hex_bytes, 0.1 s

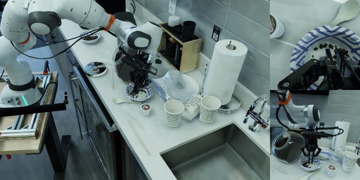R 11 875 1013, -24 94 -25, -70 1 71, 15. Camera 921, 0 65 76, 100 0 0

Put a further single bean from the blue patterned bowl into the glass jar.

7FC7FE82480B81E7FDD67
